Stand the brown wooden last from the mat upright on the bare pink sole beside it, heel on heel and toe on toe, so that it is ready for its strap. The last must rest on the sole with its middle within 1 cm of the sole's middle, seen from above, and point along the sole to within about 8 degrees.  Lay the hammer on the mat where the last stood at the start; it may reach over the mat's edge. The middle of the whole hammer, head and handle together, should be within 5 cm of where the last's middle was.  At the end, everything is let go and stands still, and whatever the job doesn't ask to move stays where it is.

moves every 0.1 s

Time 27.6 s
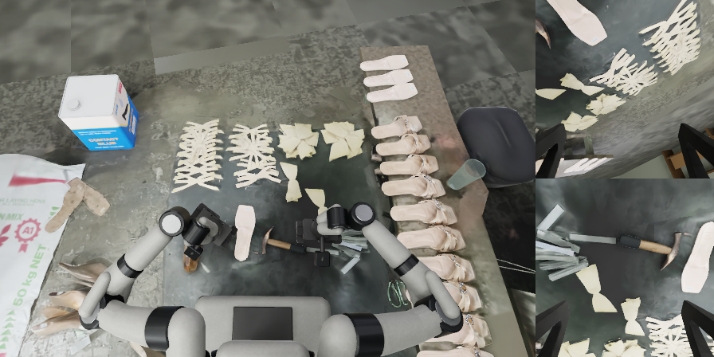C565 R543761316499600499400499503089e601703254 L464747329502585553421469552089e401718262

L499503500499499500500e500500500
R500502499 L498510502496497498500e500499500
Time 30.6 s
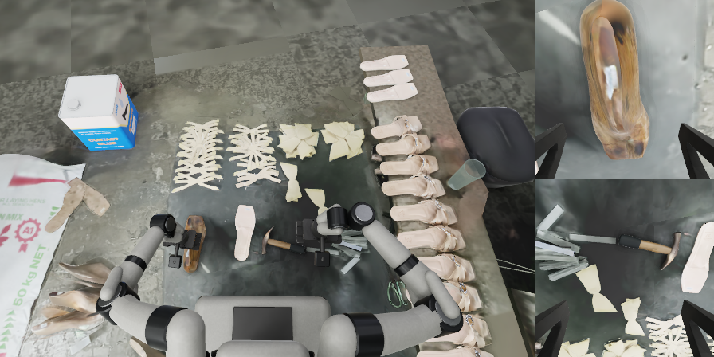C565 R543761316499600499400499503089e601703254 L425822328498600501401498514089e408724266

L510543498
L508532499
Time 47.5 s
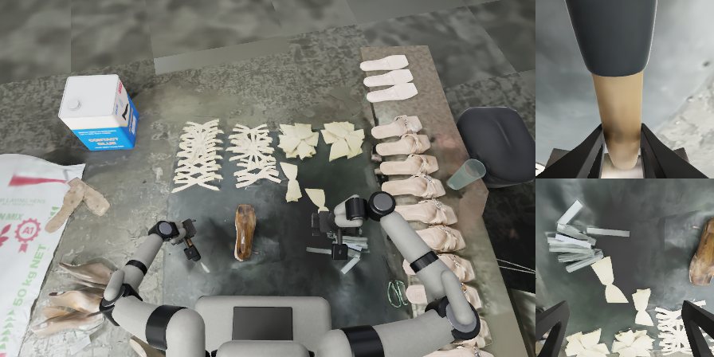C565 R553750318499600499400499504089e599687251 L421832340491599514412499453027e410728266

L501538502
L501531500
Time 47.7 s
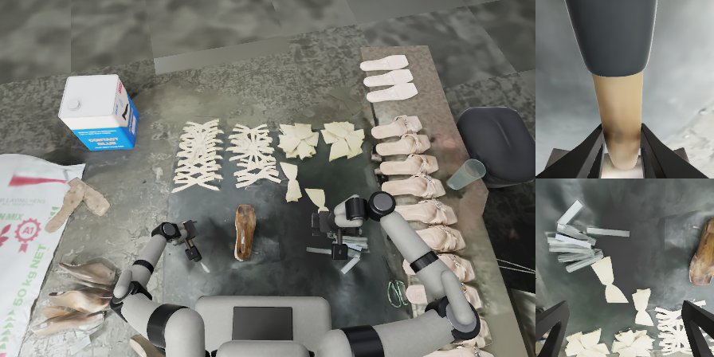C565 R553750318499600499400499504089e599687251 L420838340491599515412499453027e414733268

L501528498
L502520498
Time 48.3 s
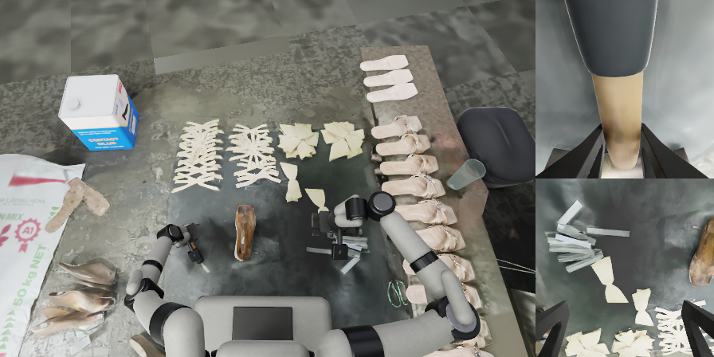C565 R553750318499600499400499504089e599687251 L422846340492599515412500453027e419738270

L497501498
L496501498
L497501498
L498501499
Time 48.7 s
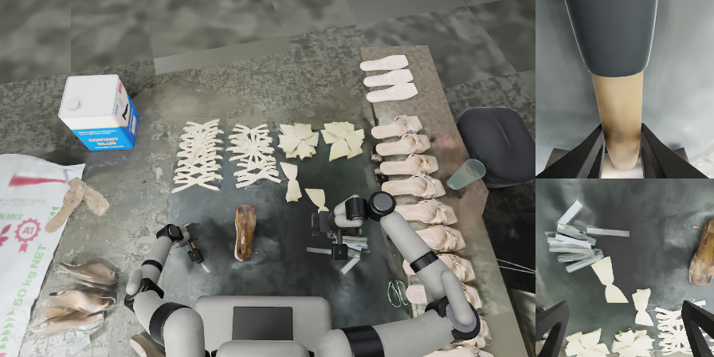C565 R553750318499600499400499504089e599687251 L422846340492599515412500453027e419738270

L499501499
L498501499
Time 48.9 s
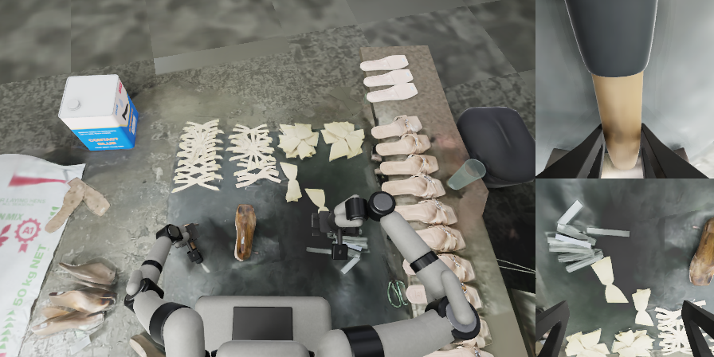C565 R553750318499600499400499504089e599687251 L421846340492599514412500453027e419738270

hold
hold
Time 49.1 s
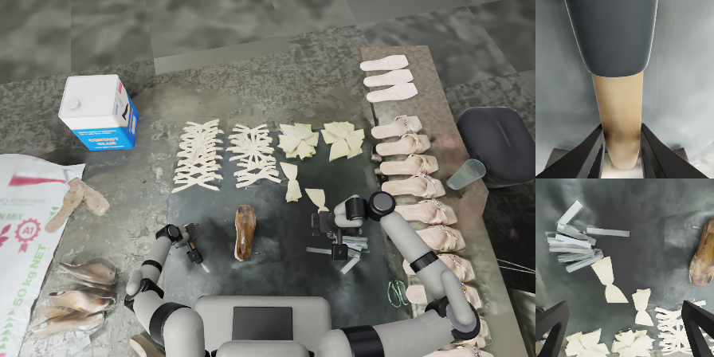C565 R553750318499600499400499504089e599687251 L421846340492599514412500453027e419738270

hold
L501500500500500500526
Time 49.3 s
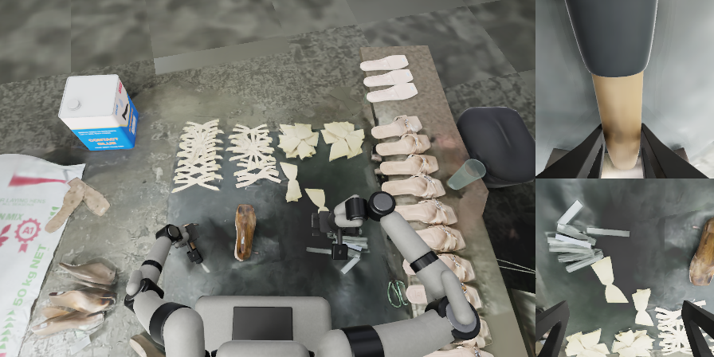C565 R553750318499600499400499504089e599687251 L421846340492599514412500453028e419738270

L500500500500500500526
L500500499500500500523
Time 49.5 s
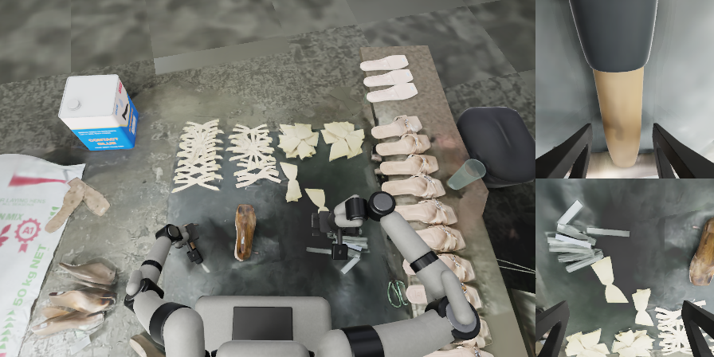C565 R553750318499600499400499504089e599687251 L421846340492599514412500453049e419738270

L500500499500500500505
hold
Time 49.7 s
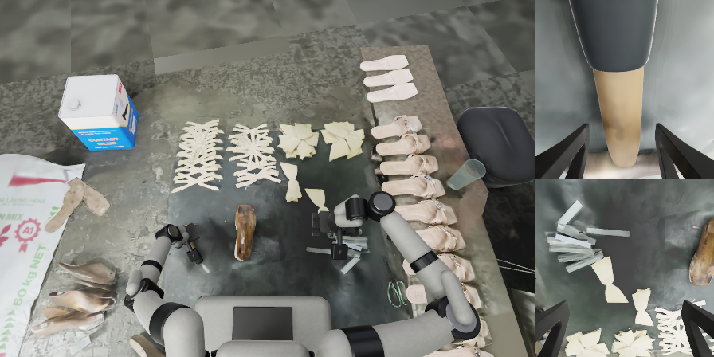C565 R553750318499600499400499504089e599687251 L421846340492599514412500453052e419738270

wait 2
L501486499
L501471499
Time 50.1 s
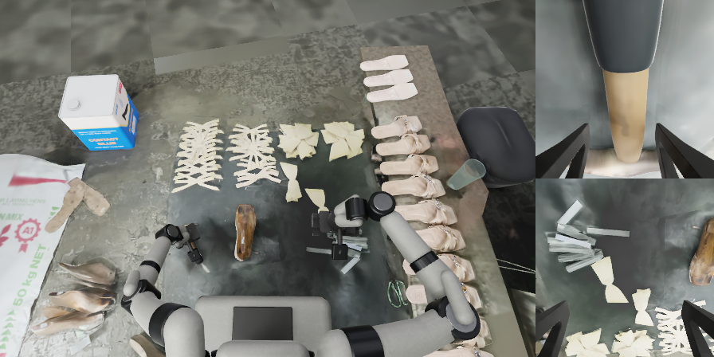C565 R553750318499600499400499504089e599687251 L423843339494599514411501453052e416736269

L496453501
L491443501
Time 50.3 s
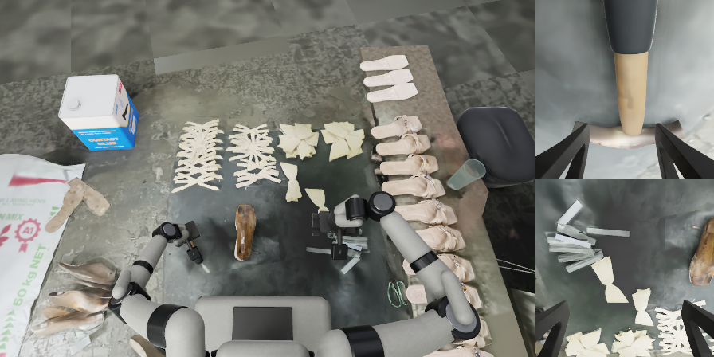C565 R553750318499600499400499504089e599687251 L424836339494599514411501454052e412731267

L491453501
L492469500
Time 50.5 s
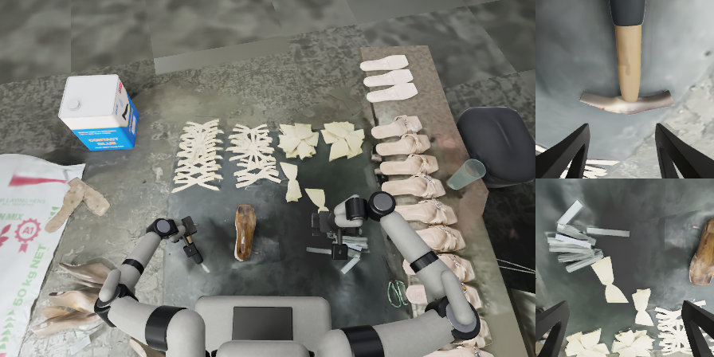C565 R553750318499600499400499504089e599687251 L422823341493598516412501453052e407723265

L495489497
L500499496
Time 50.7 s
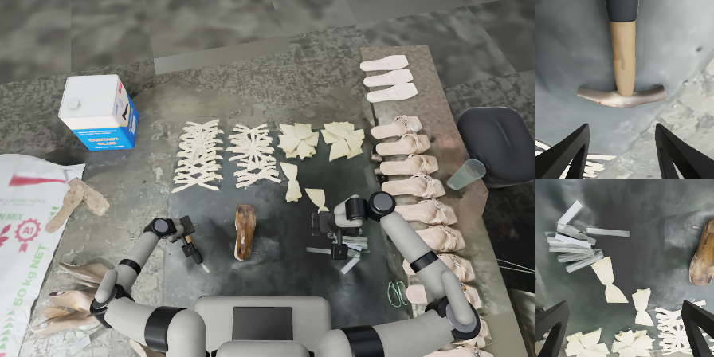C565 R553750318499600499400499504089e599687251 L421821340492598515412500453052e406721264

L499502498
L500502498
L500502498
L499502498
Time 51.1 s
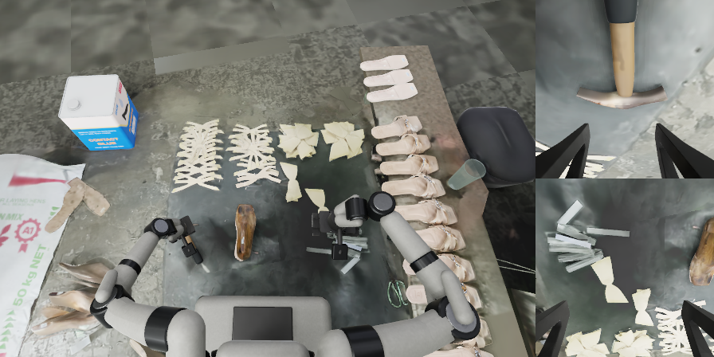C565 R553750318499600499400499504089e599687251 L421822340492599515412500453052e406721264

hold
hold
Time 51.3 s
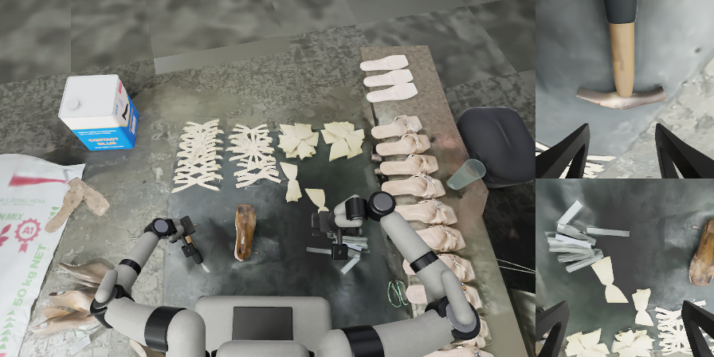C565 R553750318499600499400499504089e599687251 L421822340492599515412500453052e406721264

hold
hold
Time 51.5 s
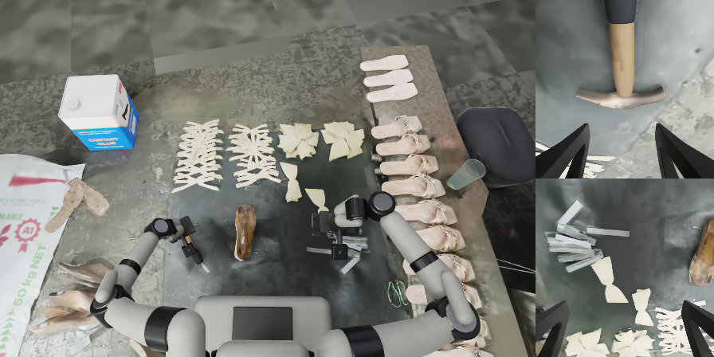C565 R553750318499600499400499504089e599687251 L421822340492599515412500453052e406721264

hold
hold
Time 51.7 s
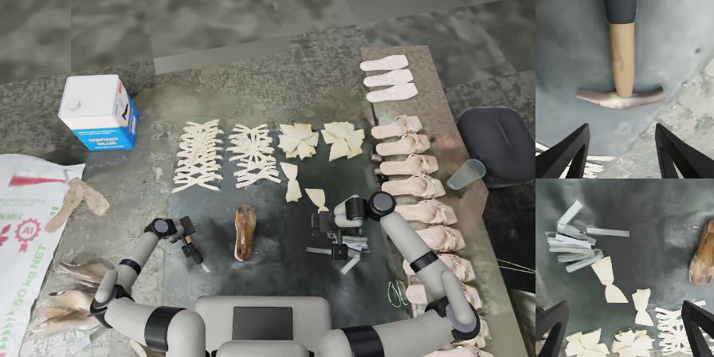C565 R553750318499600499400499504089e599687251 L421822340492599515412500453052e406721264

hold
hold
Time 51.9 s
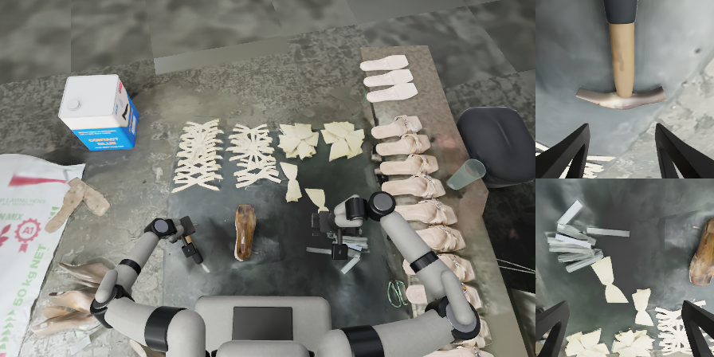C565 R553750318499600499400499504089e599687251 L421822340492599515412500453052e406721264

hold
hold
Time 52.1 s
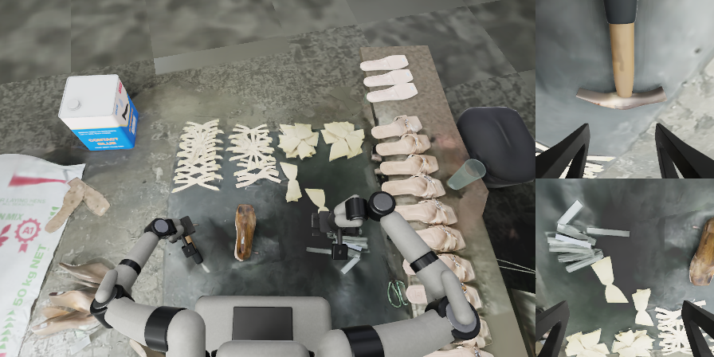C565 R553750318499600499400499504089e599687251 L421822340492599515412500453052e406721264

hold
hold
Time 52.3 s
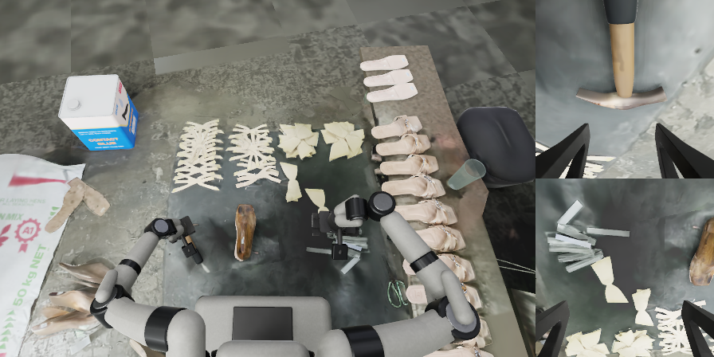C565 R553750318499600499400499504089e599687251 L421822340492599515412500453052e406721264

done
